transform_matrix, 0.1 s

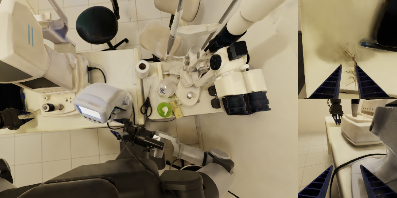R 180 69 51, 36 91 -21, 93 -35 12, 63. L 292 577 16, 7 -14 -99, 95 32 2, 32. Camera 237 -154 761, 10 0 -99, -11 -99 -1
right matrix: -0.035 0.931 0.364 0.180 0.237 -0.346 0.908 0.069 0.971 0.118 -0.209 0.051; gripper: 0.063
left matrix: -0.313 0.947 0.068 0.292 0.938 0.320 -0.136 0.577 -0.150 0.021 -0.988 0.016; gripper: 0.032

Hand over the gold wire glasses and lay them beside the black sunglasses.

right matrix: -0.036 0.931 0.364 0.180 0.237 -0.346 0.908 0.069 0.971 0.119 -0.208 0.051
left matrix: -0.283 0.953 0.108 0.277 0.948 0.295 -0.121 0.581 -0.147 0.069 -0.987 0.037; gripper: 0.000
